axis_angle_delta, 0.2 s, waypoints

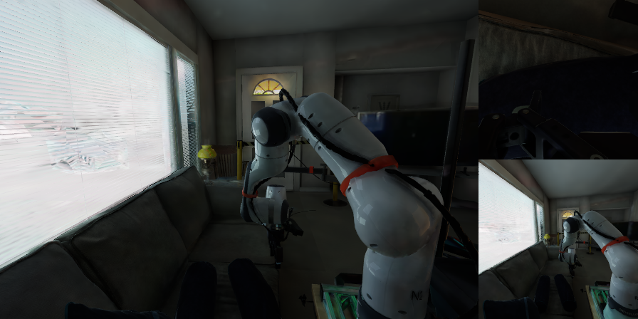R 241 -473 382, 1 0 -100, -25 97 0, 88. Camera 235 463 991, 16 -97 -16, -99 -16 -3

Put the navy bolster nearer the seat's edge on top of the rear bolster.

position: -1.5 0.3 -3.5; rotation: 0.34 -0.93 0.15 0.3
